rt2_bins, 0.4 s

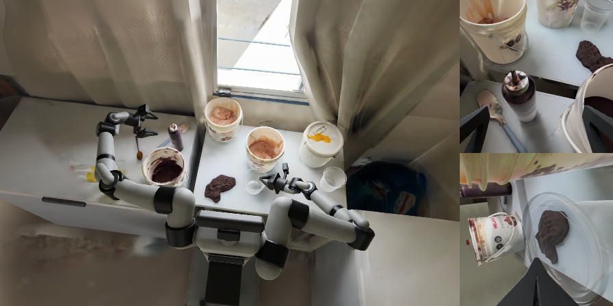R 337 -130 143, 35 82 -46, -18 -42 -89, 0. L 482 391 292, 19 -79 -58, -97 -23 0, 85. Camera -164 -1 1346, 46 3 -89, 11 -99 2

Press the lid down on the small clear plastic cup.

0 130 137 125 118 133 126 255 128 128 128 128 128 128 12
